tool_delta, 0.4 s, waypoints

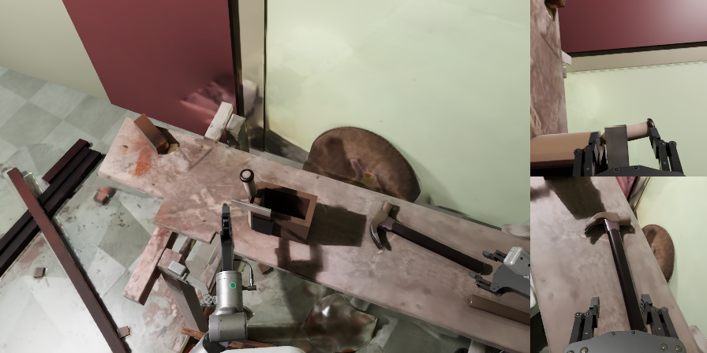R 498 1002 305, -47 65 60, 60 -26 76, 50. L -84 1002 423, -6 -1 100, 0 -100 -1, 61. Camera 1171, 1 88 47, 100 -1 0

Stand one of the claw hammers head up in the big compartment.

R457508473503492496499 L537505501499504500501
